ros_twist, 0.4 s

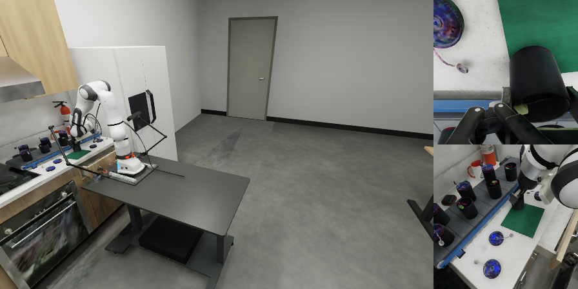R 526 33 243, 43 -2 -90, 1 100 -1, 62. Camera -1264 1089 1081, 33 -83 -45, -93 -37 0

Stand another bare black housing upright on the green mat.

twist: {linear: {x: 0.000, y: 0.000, z: 0.000}, angular: {x: 0.00, y: 0.00, z: 0.00}}
gripper: {position: 0.022}
